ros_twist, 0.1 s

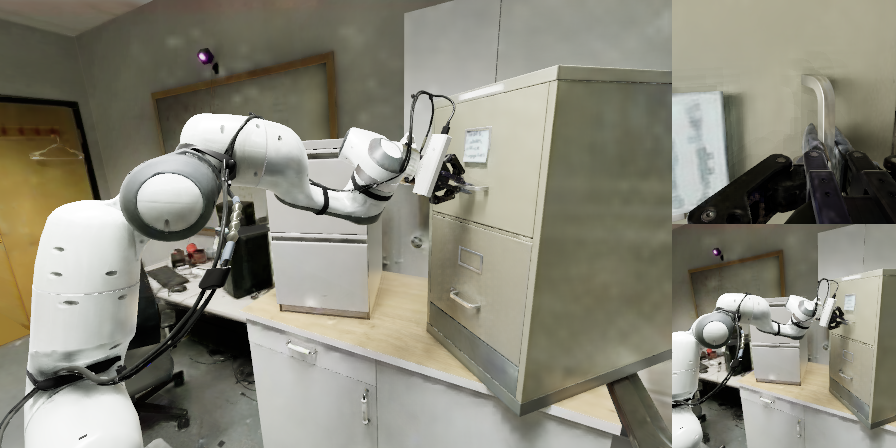R 739 -359 531, 66 -66 -37, -26 26 -93, 12. Camera -86 -496 639, 81 54 -24, 54 -84 -5

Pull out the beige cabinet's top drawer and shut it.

twist: {linear: {x: 0.000, y: 0.000, z: 0.000}, angular: {x: 0.00, y: 0.00, z: 0.00}}
gripper: {position: 0.000}
